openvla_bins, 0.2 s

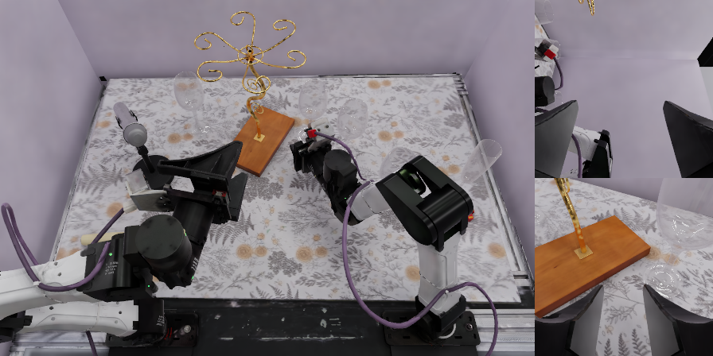R 86 -90 1032, -42 -73 54, 91 -38 18, 41. L -51 -21 624, 23 -84 50, -4 -52 -86, 90. Camera 934, -3 -52 -86

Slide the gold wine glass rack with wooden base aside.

117 130 142 128 122 121 114 128 128 128 128 128 128 255
